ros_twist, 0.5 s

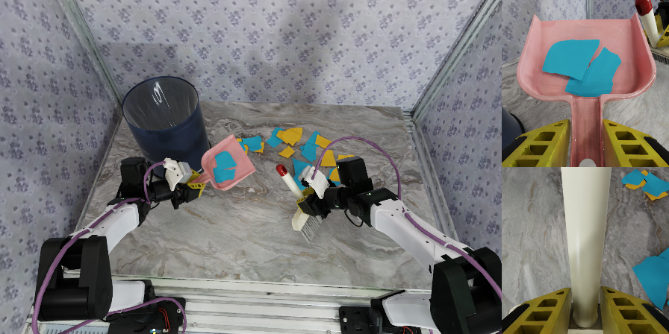R 293 -105 118, 31 66 -68, 87 -48 -7, 23. L 320 190 144, 48 -82 -32, -86 -51 -1, 25. Camera -105 16 884, 55 3 -84, 5 -100 -1

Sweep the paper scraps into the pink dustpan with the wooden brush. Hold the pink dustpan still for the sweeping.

right_twist: {linear: {x: 0.014, y: -0.012, z: -0.049}, angular: {x: -0.49, y: 0.31, z: -0.17}}
right_gripper: {position: 0.000}
left_twist: {linear: {x: -0.008, y: -0.030, z: -0.104}, angular: {x: 0.43, y: 0.33, z: 0.02}}
left_gripper: {position: 0.000}
